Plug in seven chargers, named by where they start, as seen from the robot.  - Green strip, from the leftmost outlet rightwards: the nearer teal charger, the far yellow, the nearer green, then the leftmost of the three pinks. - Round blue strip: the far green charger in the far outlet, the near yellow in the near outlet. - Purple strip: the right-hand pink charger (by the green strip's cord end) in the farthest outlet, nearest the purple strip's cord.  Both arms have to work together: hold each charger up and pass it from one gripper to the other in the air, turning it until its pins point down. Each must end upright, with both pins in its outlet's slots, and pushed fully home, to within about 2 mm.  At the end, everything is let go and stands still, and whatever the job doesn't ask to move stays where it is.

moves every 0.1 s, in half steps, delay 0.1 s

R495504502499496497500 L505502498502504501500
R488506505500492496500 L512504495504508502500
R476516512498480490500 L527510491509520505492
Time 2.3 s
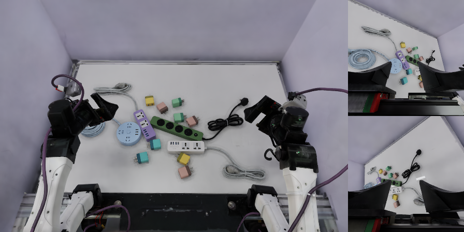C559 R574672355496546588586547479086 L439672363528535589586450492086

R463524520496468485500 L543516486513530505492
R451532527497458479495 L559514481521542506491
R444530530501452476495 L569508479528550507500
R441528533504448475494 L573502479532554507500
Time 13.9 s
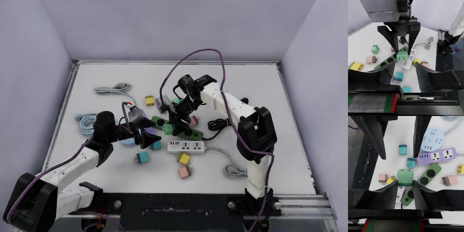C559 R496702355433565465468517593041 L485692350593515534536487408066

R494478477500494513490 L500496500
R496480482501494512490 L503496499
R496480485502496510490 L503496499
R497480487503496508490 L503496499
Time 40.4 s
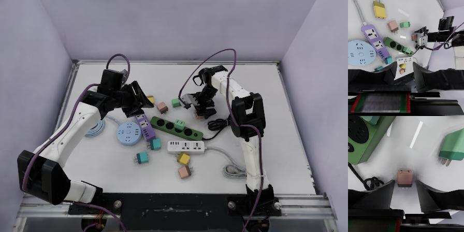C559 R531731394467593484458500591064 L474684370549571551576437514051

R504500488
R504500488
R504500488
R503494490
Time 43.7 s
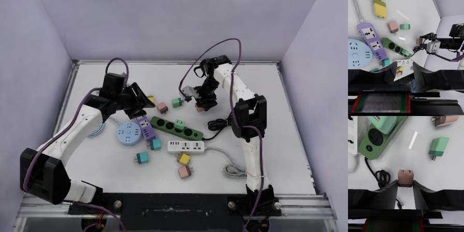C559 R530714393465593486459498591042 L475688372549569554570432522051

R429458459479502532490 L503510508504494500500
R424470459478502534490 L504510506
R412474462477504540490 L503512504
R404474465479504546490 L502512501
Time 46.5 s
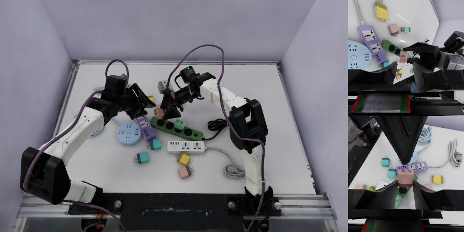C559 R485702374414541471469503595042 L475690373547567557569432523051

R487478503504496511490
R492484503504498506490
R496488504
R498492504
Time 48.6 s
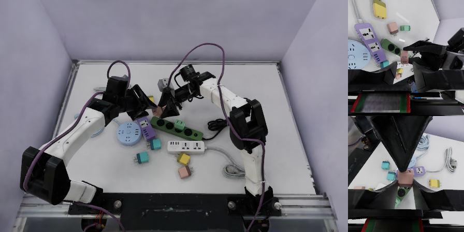C559 R483699374412537470467500594042 L477691373548567556569431522051

L517528520
L518524518
L518524518499500497500
L518526518
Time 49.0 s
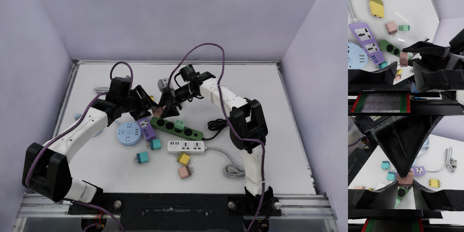C559 R483699374412537470467500594042 L479693374549567556569431522051

L512524517
L512524515
L512522513
L512520513
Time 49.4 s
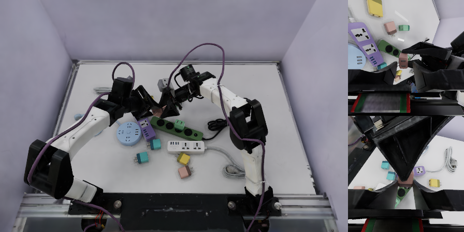C559 R483699374412537470467500595042 L481694374550567555568430522051

L507520513
L504518513
L503516513
L503516513
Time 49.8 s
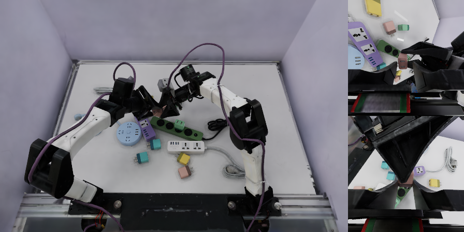C559 R483699374412537470467500595042 L481695375550566555568430522051

L503518513
L502516510
L501510507
hold
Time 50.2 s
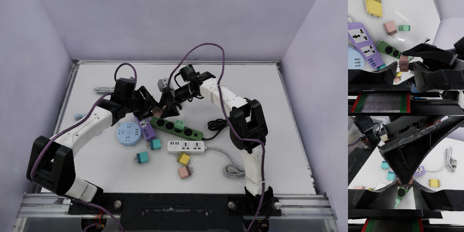C559 R483699374412537470467500595042 L482697376550567555568431523051

L501496503
hold
hold
hold
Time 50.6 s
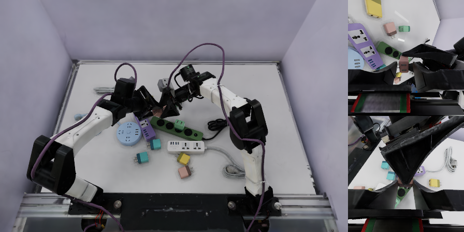C559 R483699374412537470467500595042 L482697376550567556568430523051

L500498500500502500460
L500498500500502500460
L500498500500502500461
L501498498500500500474
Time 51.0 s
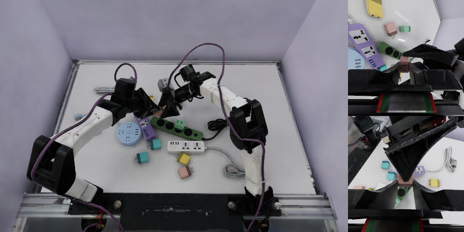C559 R483699374412537470467500595042 L482697376549567556568431523026

L503498499500500500474
L500498500500500500474
R501500498500500500523
R501502498500500500523
R500500500500500500522
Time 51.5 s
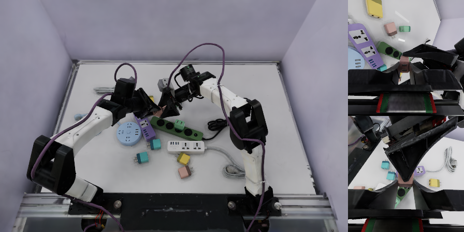C559 R483699374412537470467500595051 L482697376549567556568431523026

hold
R500504500
R500504500
R500504500
R506500501
R512496504
R524484505 L496500503498500504490
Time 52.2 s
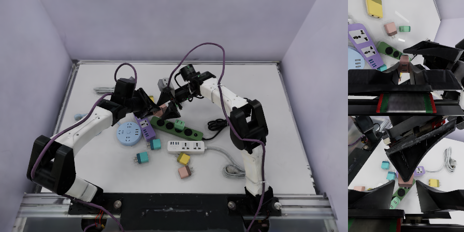C559 R483698374412537470467500595063 L482697376549567556568431523026

R536472509 L493502505495498509490
R542462510512500499500 L482508513492496521490
R541458507519500498500 L470512519489494530490
R529468488529500492500 L457522523486490542490
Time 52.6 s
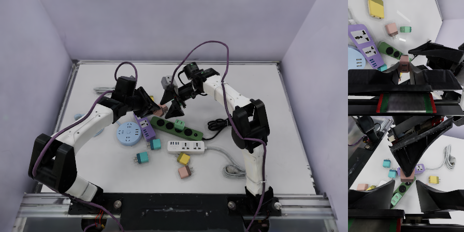C559 R488696375413539471469501595063 L481697378546570554570434525026

R516476477538502488500 L447530520482490549490
R508492471539502484500 L442536518479488554490
R498500477543502486500 L436538515478488556490
R491506491538502488491 L434538511477488558490
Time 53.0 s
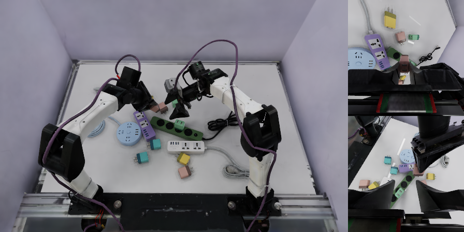C559 R492690370414546478469489595063 L476699384529581552580450533026

R494514504530504490491 L433536509475490559490
R496512516521504493493 L434534507475490559490
R498512517515502496500 L432534506475490559490
R497510514510502498500 L437538497477490554490
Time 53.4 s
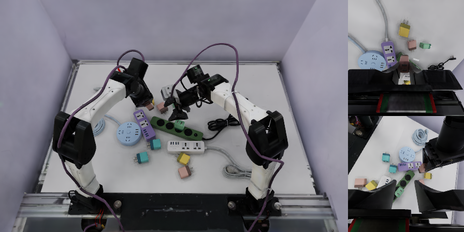C559 R491690368416552484470480593055 L470702389506589545587473542026

R495508509507500499500 L442538491479492546490
R496508507507500499500 L454532486484496537490
R497504505505498498500 L464526486489498526490
R496504503 L474520489493500519490
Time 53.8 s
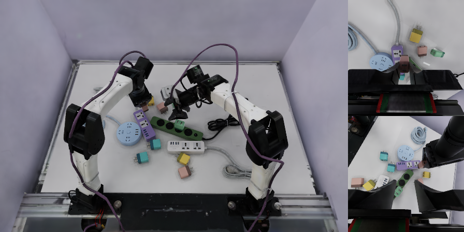C559 R491691369416553486470478593055 L464707390489592538588491547026

L480520490495500515490
L483524489495500513490
L483526489494500512490
L486530488495502511490
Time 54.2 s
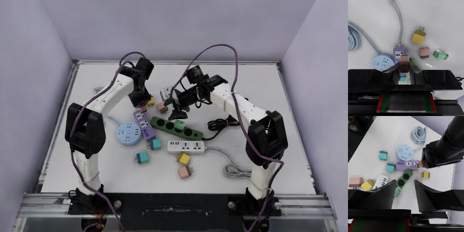C559 R491691369417554486469476592055 L463709390485592537588495547026

L488532489495502511490
L488530489495502511490
L488524492495502509490
L488518492497502510490
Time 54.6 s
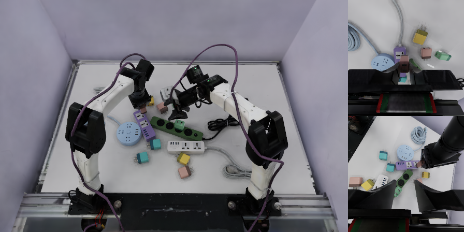C559 R491691369417554486469476592055 L463711390485592536588496547026

R500504500 L487518491497502510490
R500506500 L488518489495502509490
R500506500 L488516489495502509490
R500504500 L489512490496500507490
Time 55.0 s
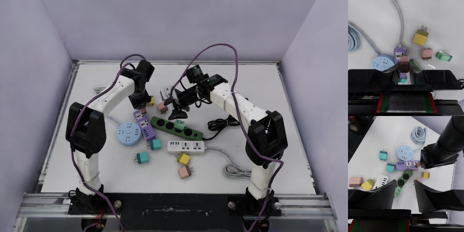C559 R491691369417554486469476592055 L462712390484592536588497547026

L492508494497500505490
L496506496
L497502496
hold
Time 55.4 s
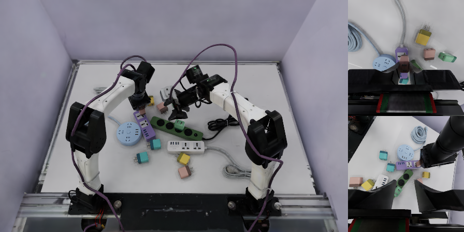C559 R491692370417554486469477592055 L461713389482592535588500547026

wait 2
L499504497
L496508498
L498510499
L500508500
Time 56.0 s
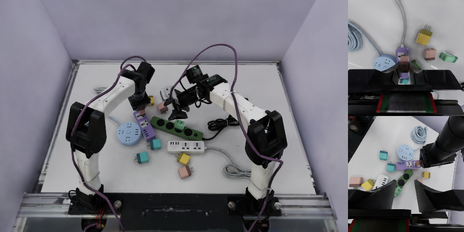C559 R491692370417554486469477592055 L461714389481592535588500547026

L500504504
L500502504
L502500505
L502500505
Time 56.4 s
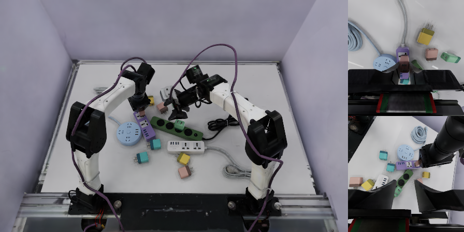C559 R491692370417554486469477592055 L461714388481592534588501547026

L501498507
L501498507
L502498505
hold
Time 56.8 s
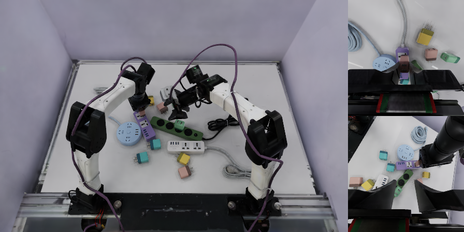C559 R491692370417554486469477592055 L461715389481592534588501547026

L502504501
L500508500
L500512500
L500514500
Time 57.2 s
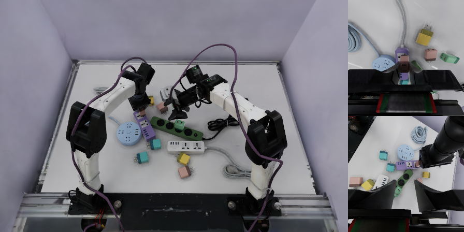C559 R491692370417554486469477592055 L461715389481592535588500547026

L500510500
L501508498
L501504498
hold
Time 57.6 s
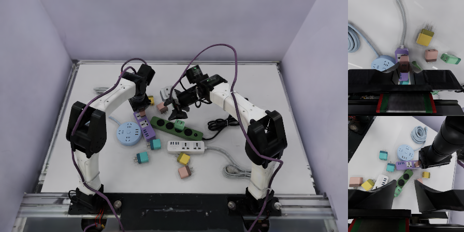C559 R491692370417554486469477592055 L461716389481592535588500547026

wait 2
L501506498500500500490
L501510498
L500514500
L500514500
L496532487494500504490
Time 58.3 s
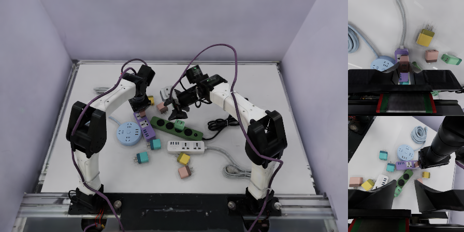C559 R491692370417554486469477592055 L461717389481591536588500547026

L493550474487500504490
L489558468481500506490
L488564462477498506490
L486566457474500507490
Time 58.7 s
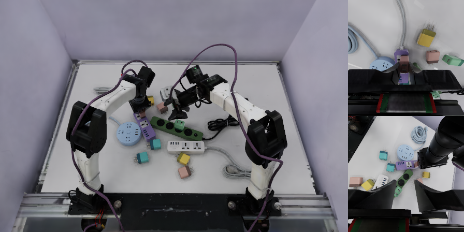C559 R491692370417554486469477592055 L461719389481591536588500547026

L485574450470500510490
L485582445466500510490
L483590440463500511490
L481596435461500511490
L479604431458500512490
L480606429458500512490
L480608429456500511490
L486580448469500509490
L490554466479498505490
L496528485490498502490
L498504499500498500490
L497506496
L498508495
L498508495
L498508495
L498508495
L498508495
L497508496
L497508496
L497508496
L498508495
L498508495
L498508495
L498508495
R499500497504502500500 L498508495497498501527
R499500493508502497500 L497508496497498501527
R499498484521504493500 L497508496497498501525
R498490477532506489500 L499504497
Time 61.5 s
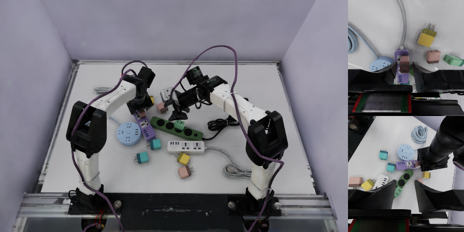C559 R491693369417554486469476592055 L461720389481592535588501547051

R497488474544508484500 L500496500
R497486479550512481500 L500490500
R500490487553514480500 L500476500
R504496493556516479500 L500464500
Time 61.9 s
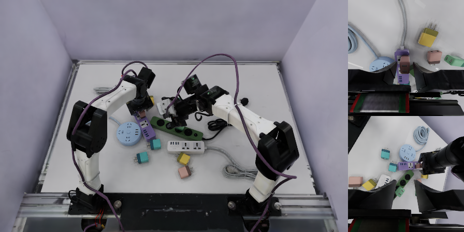C559 R490691361420559493466464587055 L460720388480592535588501547052

R506500496556518477500 L500442500
R507496499558520478500 L501422503
R505492498560520479500 L504414511503502499500
R506490501560520479500 L503416517504506500500
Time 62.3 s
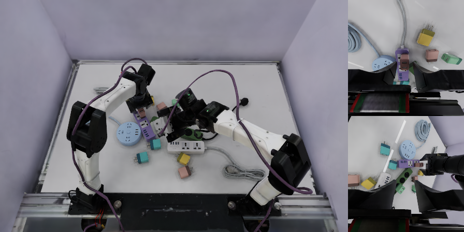C559 R489691353426567511463447577055 L461715389480592535588501547052

R507486504562520480500 L510446538505514503500
R508484506561520481500 L514482556506524505500
R510486516547520486500 L512506547503522508500
R511482519542518488500 L515522555505526507500
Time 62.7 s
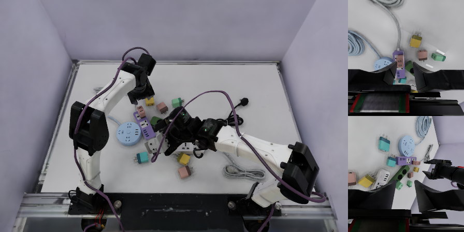C559 R488691347433569529459434563055 L463708395483590540591499542052

R509480522538518490500 L519516565511526505500
R510482516538516490500 L524506581520528501500
R508484511531514491500 L521498573518524500500
R506484514527512496500 L517500564516520499511
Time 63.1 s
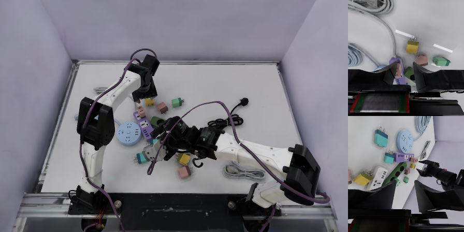C559 R489691346437567539457428554055 L465714402483589542595503531052

R508482520521514497500 L515496559514518498511
R508484520519512498500 L515496555515514496509
R505484516517510497500 L511496548513512497500
R504486515516508499500 L510492543512510495500
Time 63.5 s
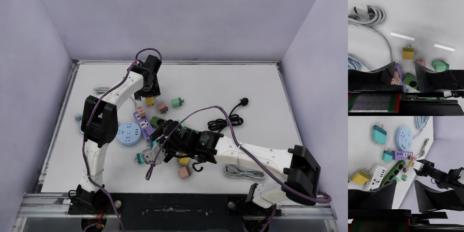C559 R489690346439566545456426551055 L467718407485588546597503524062

R504488513514508498500 L509490540512510495500
R504488513513508500500 L507486535512508495500
R504488515513508500500 L508488533510506494500
R504488515512508499500 L507492530507506495500
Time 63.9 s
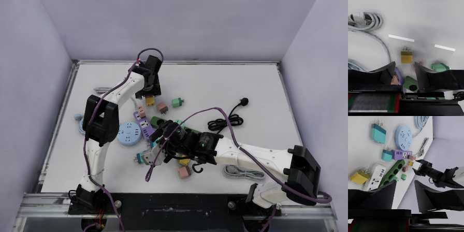C559 R489690346440565546456425549055 L468719410486587548598504521063

R504488515512508499500 L506500528507506495500
R503488513509506500500 L505496525507506495500
R500492509506504501500 L506488523507504495500
R499496506 L504486518505504494500
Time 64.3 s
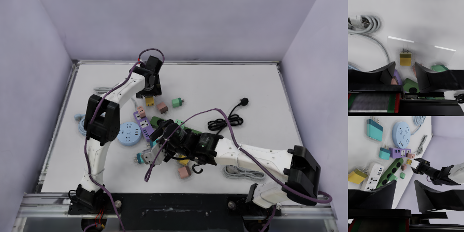C559 R489689347441563550457423547055 L468721412487586550598503520063

R501498503 L504486515505502494500
L502486514505502494500
L502486514505502494500
L501488512503502495500
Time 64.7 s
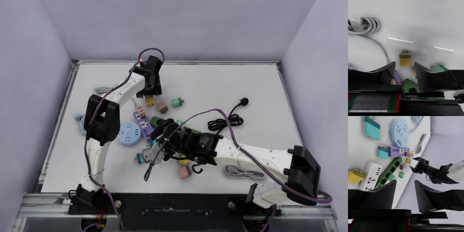C559 R490688348441562552458422546055 L469721413488585550598503519063

L502488510
L504490506
L504490504
L502496501
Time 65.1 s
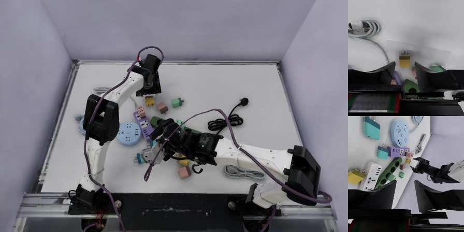C559 R490688348441562552458422546055 L468720414490585551598500519063

hold
hold
hold
hold
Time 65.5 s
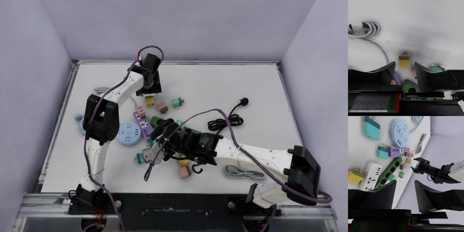C559 R490688348441562552458422546055 L469719414490585552598500518063

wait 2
L497508496
L495516497
L492530498
L490542497
L490550497
L491546500
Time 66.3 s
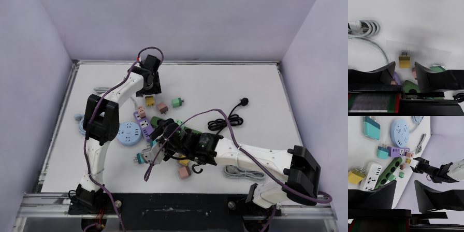C559 R490688348442562552458422546055 L468722414490585551598500518063

L496540503
L498536504
L497536501
L497536501
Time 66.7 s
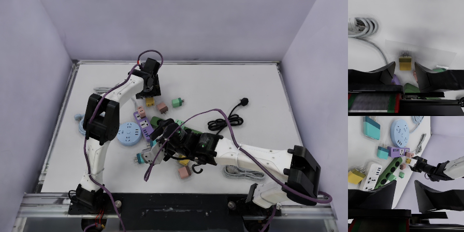C559 R490688348442562552458422546055 L468725414490585552598500519063

L496536498
L496534498
L496530498
L496524498
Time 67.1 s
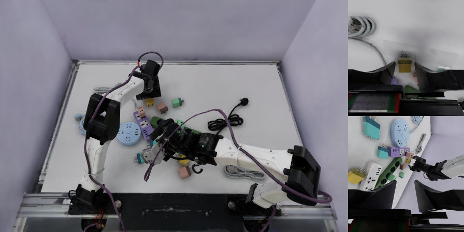C559 R490688348442563552458422546055 L468728414490585552598500518063

L496520498
L496518496
L496518496
L496516496
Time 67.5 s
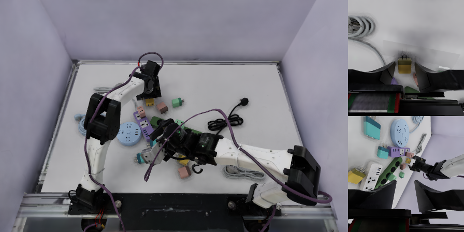C559 R490688348442563552458422546055 L468729414490585552598500518063

L496510498
L500504500
hold
hold
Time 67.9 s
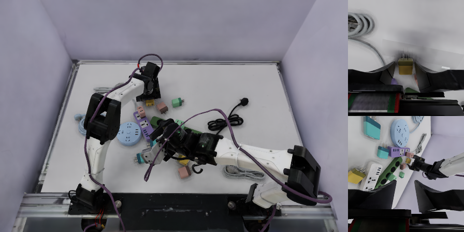C559 R490688348442563552458422546055 L467730414490585551598500519063

hold
hold
L501500498500500500460
L501500498500500500460
L500500500500500500460
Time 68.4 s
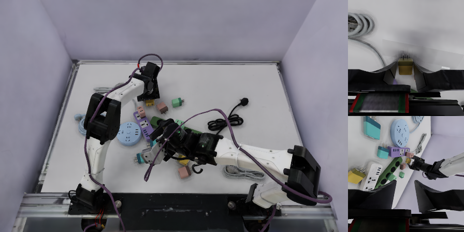C559 R490688348442563552458422546055 L467730414490585552598500519047

L501500498500500500460
L501500498500500500460
L501500498500500500460
R496504507 L501488498
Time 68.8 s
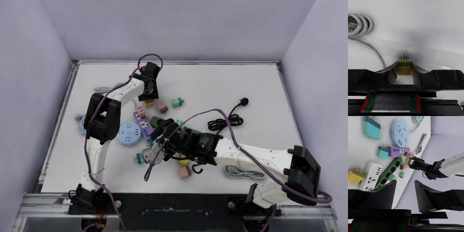C559 R490688348442563552458422546055 L467730414490585552598500519041

R497510514 L501476498
R494516521 L501446498
R491520531 L502416496
R489520530 L501410498
R486522529 L511400483499498493490
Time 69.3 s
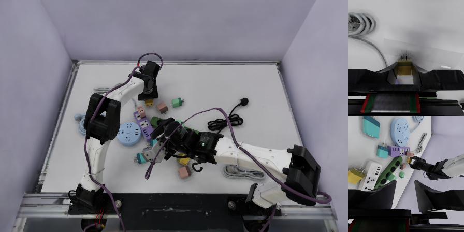C559 R490689350442563552458422547055 L467728414490586550598501519041

R486520524 L517398462492498489490
R486516520 L519404458492498489490
R487514516 L530398446491496482490
R489510512 L537404431487494478490
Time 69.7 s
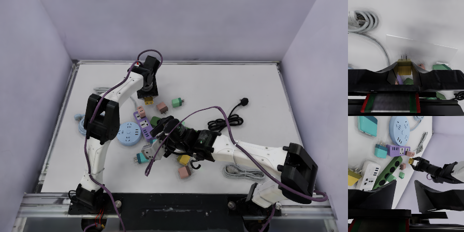C559 R490691352442563551457423547055 L468722411491589545598501519041

R490510511 L545410415482494473490
R491510509 L553412408481494470490
R491510509 L556416403480494470490
R492510507 L553420399477494470490
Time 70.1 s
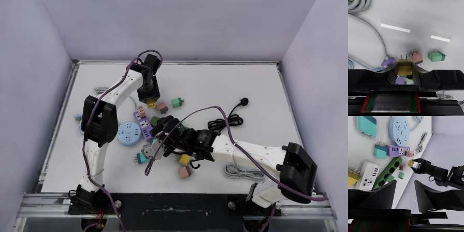C559 R489692353441563551457422546055 L472716401498594535597494522041

R496504504 L538436421482494478490
R498498504 L536444415480494478490
L537448409478494478490
L542444400475494474490
